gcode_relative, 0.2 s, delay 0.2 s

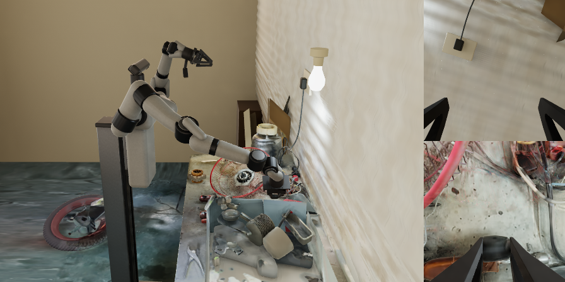R 579 -227 55, 0 47 -88, 100 6 4, 25. L 273 242 498, 93 -2 -36, -9 95 -31, 89. Camera 475 -1756 837, -9 94 -34, 100 10 0

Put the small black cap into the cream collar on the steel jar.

T1 G91 G1 X0.0 Y1.2 Z0.1 A0.0 B0.0 C0.0 S0.0
